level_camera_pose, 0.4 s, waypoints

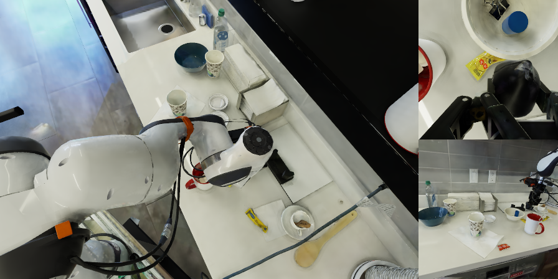R 119 808 284, 3 99 14, 99 -5 13, 44. Camera 927, 0 89 45, 100 0 0
R530702321503599514599495513044

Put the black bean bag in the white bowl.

R530703353502600507598496519004
